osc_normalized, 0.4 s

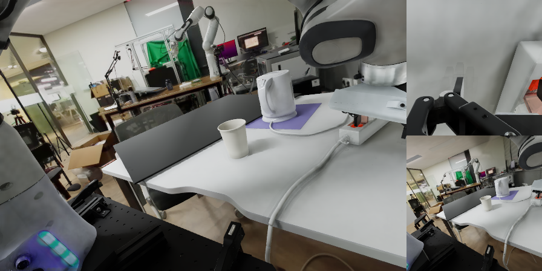R 582 -444 31, 41 3 -91, 34 92 18, 88. Camera 1 -415 307, 70 63 -34, 56 -78 -29

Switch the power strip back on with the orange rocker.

[0.003, -0.003, 0.000, 0.000, 0.000, 0.000, -1.00]
